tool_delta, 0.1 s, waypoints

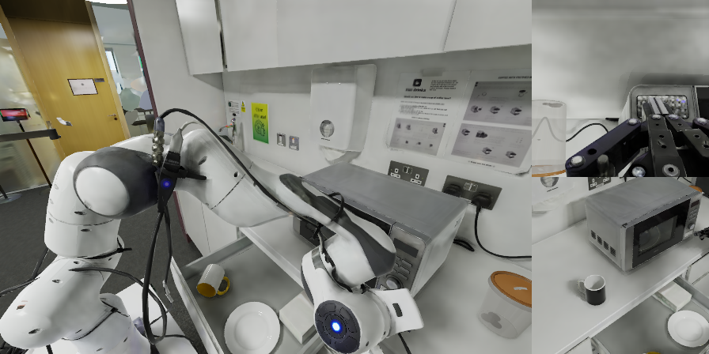R 311 544 373, 64 59 50, -62 2 78, 0. Camera 593, -1 42 91, 100 3 0

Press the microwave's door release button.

R495508526498501501499
